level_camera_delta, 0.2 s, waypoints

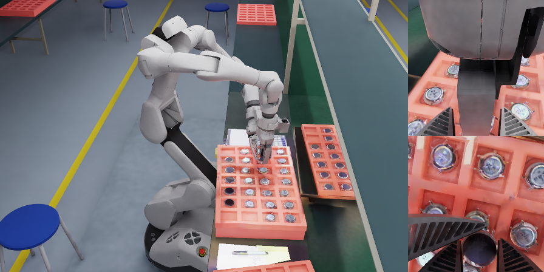R 273 1149 1501, 0 100 5, 18 5 -98, 41. L 271 1144 1509, 14 60 -78, -98 0 -18, 54. Base. Head 0 55. Camera 1309, 0 56 83, 100 0 0

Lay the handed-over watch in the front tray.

R500500500500500500495 L499488507499500500501 B500500500 E500499
